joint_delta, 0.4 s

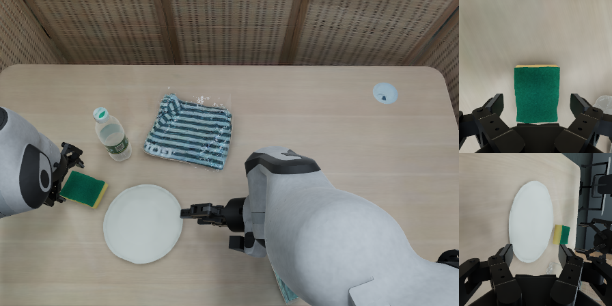R joints 50 9 -34 -157 106 123 64, 351 -6 88, 14 84 -53, 9 52 85, 60. L joints -8 10 14 -143 -5 153 -101, 469 299 76, 0 0 -100, 91 -42 0, 85. Camera 186 -66 896, 37 -4 -93, -9 -100 1

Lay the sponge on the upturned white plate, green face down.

R498503504503501499501499 L500507502506501499497501
